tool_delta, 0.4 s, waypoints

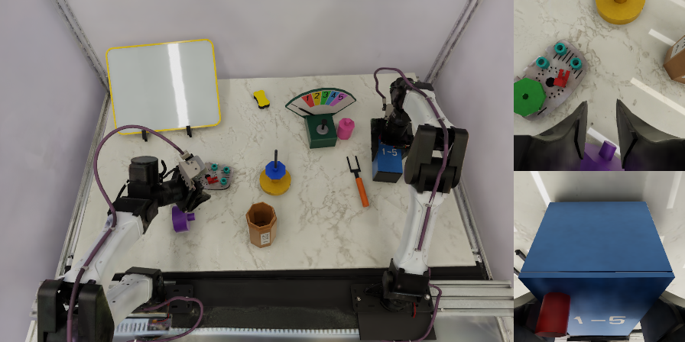R 369 931 576, 0 100 0, 99 0 -12, 70. L -168 844 421, 71 50 49, 56 1 -83, 29. Camera 963, -3 87 50, 100 3 0

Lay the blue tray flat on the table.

R492500502500497500465 L500500500500500500501
